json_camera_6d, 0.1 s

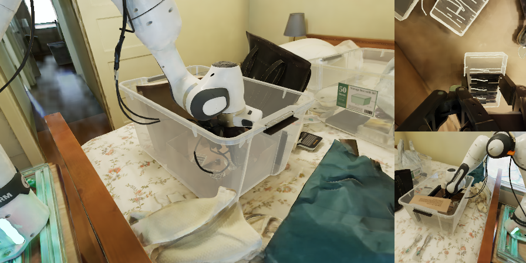R 136 104 814, 18 82 54, -30 -47 83, 43. Camera 538, -5 -86 -51
{"arm": {"position": [0.136, 0.104, 0.814], "rotation": [-0.937, 0.311, -0.160, -0.298, -0.475, 0.828], "gripper": 0.043}}

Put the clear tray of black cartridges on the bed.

{"arm": {"position": [0.115, 0.058, 0.795], "rotation": [-0.940, 0.305, -0.152, -0.288, -0.476, 0.831], "gripper": 0.003}}
